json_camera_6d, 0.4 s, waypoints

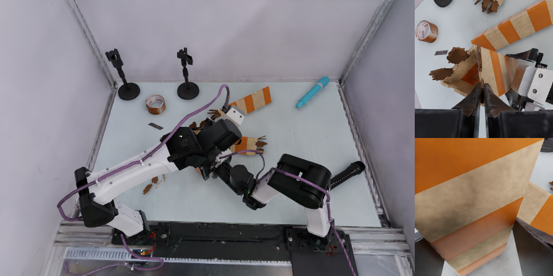R -6 74 975, -66 -61 44, 75 -58 32, 73. L 2 -4 793, 15 -37 91, 81 58 10, 2. Camera 963, -4 -53 -85
{"right": {"position": [-0.006, 0.074, 0.975], "rotation": [-0.058, -0.545, -0.837, 0.749, -0.578, 0.325], "gripper": 0.073}, "left": {"position": [0.002, -0.004, 0.793], "rotation": [0.569, -0.723, -0.392, 0.808, 0.581, 0.101], "gripper": 0.002}}

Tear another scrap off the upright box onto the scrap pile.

{"right": {"position": [-0.003, 0.083, 0.985], "rotation": [-0.114, -0.566, -0.816, 0.749, -0.589, 0.304], "gripper": 0.067}, "left": {"position": [0.006, -0.009, 0.766], "rotation": [0.676, -0.438, -0.593, 0.475, 0.874, -0.104], "gripper": 0.000}}
